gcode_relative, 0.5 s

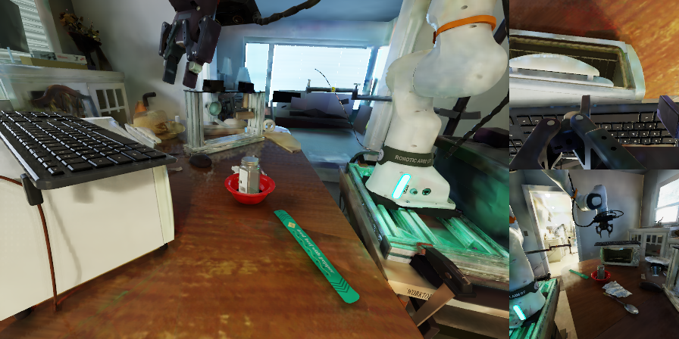R 525 290 310, 17 24 -96, -88 47 -4, 67. Camera 296 646 322, 19 -89 -40, -97 -24 6

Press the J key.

G91 G1 X32.7 Y50.3 Z8.2 A2.1 B-1.0 C1.0 S66.7
